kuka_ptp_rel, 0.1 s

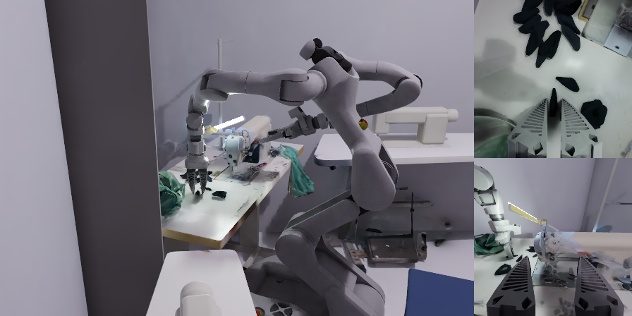R joints -142 3 9 -160 6 1 7, 282 -259 210, 93 1 -37, 2 -100 1, 119. L joints -43 5 123 -66 -87 60 -18, 507 27 17, 0 0 -100, -92 -40 0, 33. Camera -327 1667 840, 34 -87 -34, -93 -37 0

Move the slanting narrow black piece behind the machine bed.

L: PTP_REL {A1 0.08, A2 -0.64, A3 0.15, A4 0.62, A5 0.02, A6 0.22, A7 -0.17}
L: GRIP(28.2)
